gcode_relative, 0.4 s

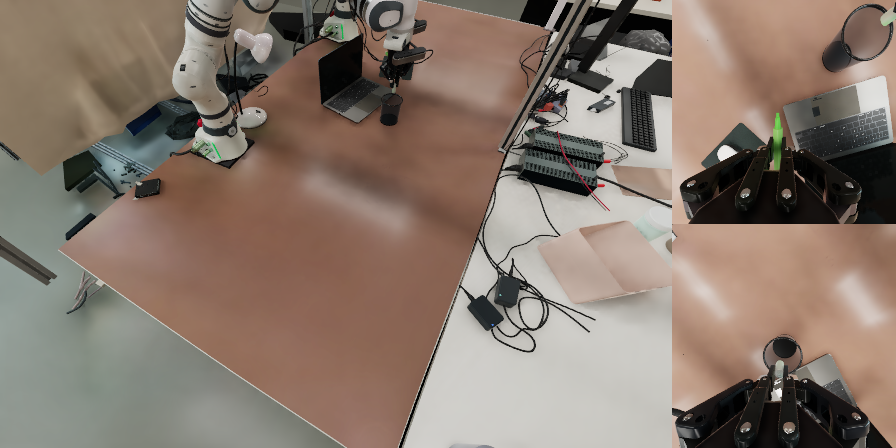R 500 -44 170, 2 3 -100, -65 -76 -3, 16. L 420 179 150, 0 -2 -100, -49 -87 2, 14. Camera 849 -1167 878, -28 49 -83, 88 47 -2

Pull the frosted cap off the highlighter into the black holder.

T1 G91 G1 X-0.4 Y0.8 Z-0.5 A0.1 B-0.3 C-0.1 S0.0
T2 G91 G1 X0.2 Y0.8 Z0.2 A0.1 B0.1 C0.1 S0.3
